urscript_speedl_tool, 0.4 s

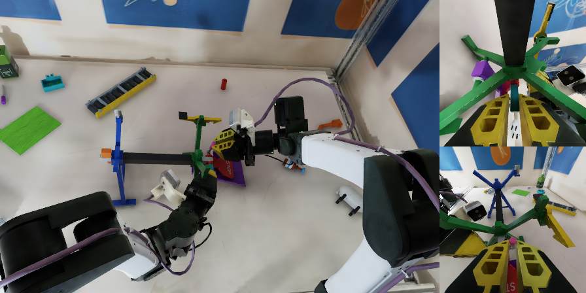R 62 580 372, -94 33 6, 6 0 100, 8. L 50 617 313, 36 8 93, 18 -98 1, 12. Camera 699, 10 84 54, 99 -12 0

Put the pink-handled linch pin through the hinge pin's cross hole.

speedl(in_tool([-0.002, -0.001, -0.001, 0.00, 0.01, 0.01]), a=5) # right
rq_move(255) # right
speedl(in_tool([0.000, 0.000, 0.000, 0.01, 0.00, 0.01]), a=5) # left
rq_move(255) # left
